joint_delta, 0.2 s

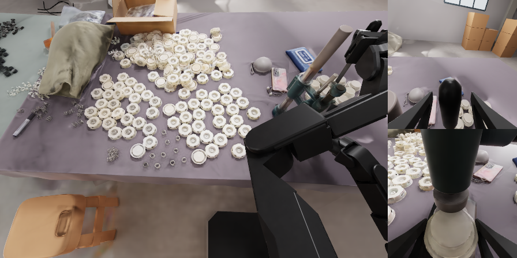R joints -14 13 20 -92 -19 12 31, 508 -72 90, 79 51 -34, 55 -84 1, 63. L joints 67 3 -58 79 38 51 -38, 635 -85 404, 96 -26 -13, -24 -96 14, 51. Camera 191 357 699, 44 5 -90, 5 -100 -3

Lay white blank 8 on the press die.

R477485507531506499496459 L499499501499499501506501
